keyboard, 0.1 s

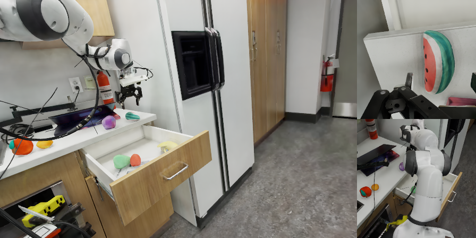R -298 180 957, -12 98 17, -80 0 -60, 80. Camera 458, -5 29 96, 99 15 0

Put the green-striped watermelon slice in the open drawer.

> a3 f6 w1 q2
